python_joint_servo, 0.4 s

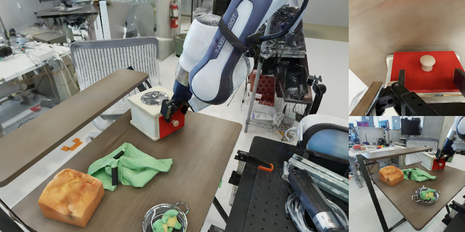R joints -8 29 -6 -130 -5 180 13, 593 -149 85, 32 -12 -94, 34 94 0, 70. Camera 290 433 528, 39 -73 -56, -88 -47 0
arm.servo_j([-0.146, 0.513, -0.105, -2.271, -0.091, 3.146, 0.220])
arm.gripper.move(0.070)

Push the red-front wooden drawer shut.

arm.servo_j([-0.192, 0.553, -0.065, -2.193, -0.094, 3.108, 0.196])
arm.gripper.move(0.071)
